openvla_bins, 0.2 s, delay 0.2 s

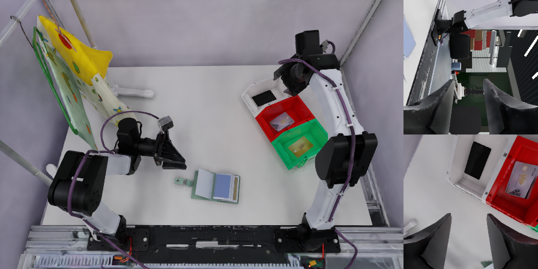R 276 -175 955, 4 -9 99, 65 76 4, 49. L -61 86 877, 99 11 -9, -2 -48 -88, 39. Camera 972, -3 -48 -88

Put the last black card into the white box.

128 129 129 128 128 128 149 128 128 128 128 128 128 119
